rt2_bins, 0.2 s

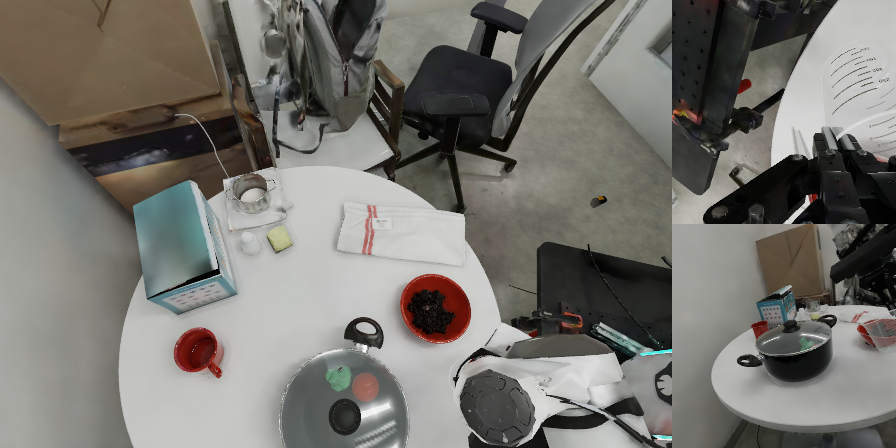R 336 49 167, -32 -25 -91, 85 35 -40, 5. Camera 602 178 888, 11 -45 -89, -97 -24 0

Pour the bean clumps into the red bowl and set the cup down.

0 125 147 114 108 98 115 255
